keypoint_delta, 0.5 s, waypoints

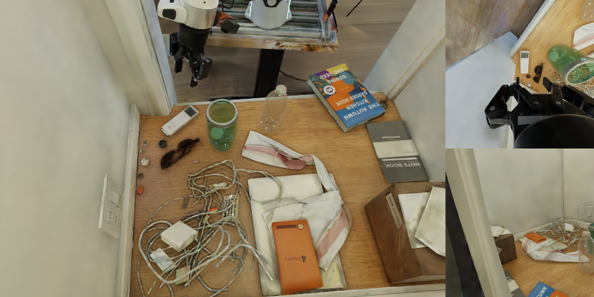R -105 625 541, -24 95 -20, 68 1 -73, 65. Camera 815, 0 89 45, 100 0 0

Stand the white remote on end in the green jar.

R498676511498501498507499495
